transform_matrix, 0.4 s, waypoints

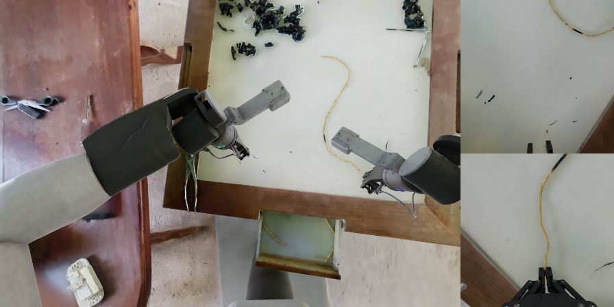R 291 -277 28, -1 0 -100, 69 -72 0, 2. L 394 35 76, -4 -16 -99, -88 -46 11, 20. Camera 299 -23 723, 12 14 -98, -8 -99 -15
right matrix: 0.720 0.694 -0.006 0.291 0.694 -0.720 0.000 -0.277 -0.005 -0.004 -1.000 0.028; gripper: 0.002
left matrix: 0.468 -0.883 -0.037 0.394 -0.875 -0.458 -0.158 0.035 0.122 0.106 -0.987 0.076; gripper: 0.020

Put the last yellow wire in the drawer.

right matrix: 0.488 0.873 0.001 0.293 0.873 -0.488 -0.002 -0.281 -0.001 0.002 -1.000 0.032; gripper: 0.000
left matrix: 0.320 -0.947 -0.008 0.428 -0.940 -0.317 -0.130 0.042 0.121 0.049 -0.991 0.077; gripper: 0.019
